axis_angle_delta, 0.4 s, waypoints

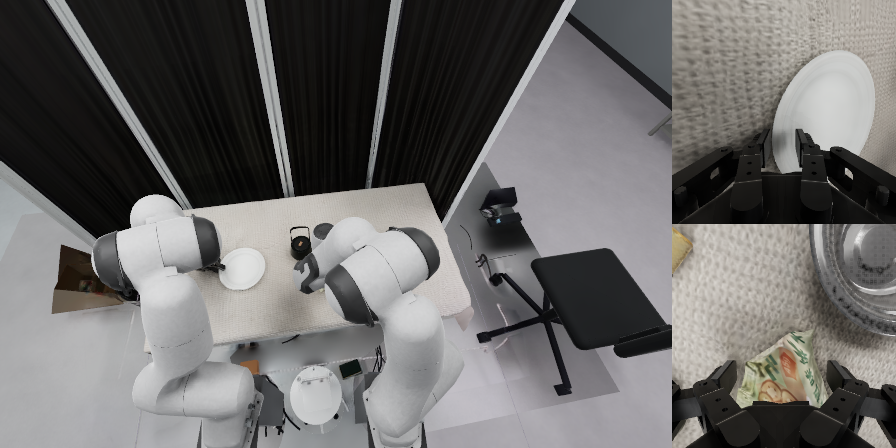R 410 -42 16, 0 0 -100, -93 -38 0, 85. L 442 373 27, 3 -54 -84, 4 -84 54, 26. Camera -81 -47 1133, 55 -3 -84, -2 -100 2

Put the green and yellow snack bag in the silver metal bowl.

right position: 0.0 0.0 0.0; rotation: -0.21 0.59 0.78 0.6; gripper: 8.5
left position: 0.0 -0.2 0.2; rotation: 0.77 -0.14 0.62 0.7; gripper: 2.6
